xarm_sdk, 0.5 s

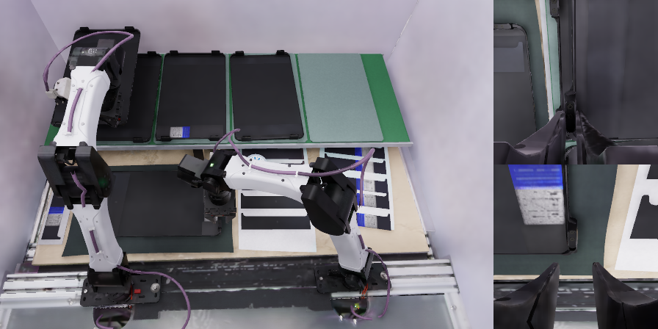R 168 43 61, 11 0 -99, -4 -100 0, 29. L 410 331 191, 11 44 -89, 99 -4 11, 10. Camera -180 19 963, 49 -6 -87, -6 -100 3
right.set_servo_cartesian([168.2, 43.3, 61.0, -179.8, -6.3, -2.0])
right.set_gripper_position(275)
left.set_servo_cartesian([409.5, 330.9, 190.7, 173.1, -25.9, 90.9])
left.set_gripper_position(92)

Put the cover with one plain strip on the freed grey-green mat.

right.set_servo_cartesian([168.4, 43.7, 61.4, -179.8, -6.4, -2.0])
right.set_gripper_position(273)
left.set_servo_cartesian([406.2, 333.3, 188.8, 173.7, -26.6, 90.8])
left.set_gripper_position(0)
